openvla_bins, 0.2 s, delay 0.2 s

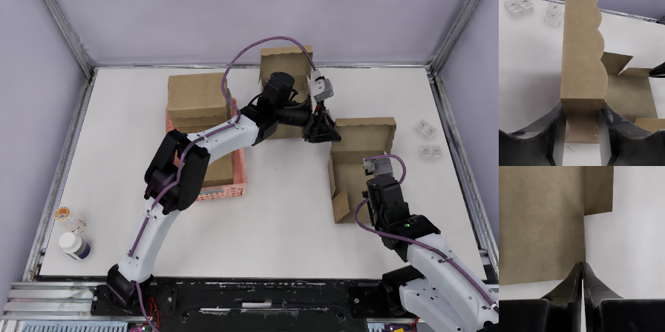R 342 106 962, 25 -27 93, 93 -20 -30, 2. L 220 -86 968, 99 13 11, -2 72 -69, 27. Camera 956, -2 -50 -87

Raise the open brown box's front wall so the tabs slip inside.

128 118 133 109 121 126 2 128 128 129 128 128 128 69
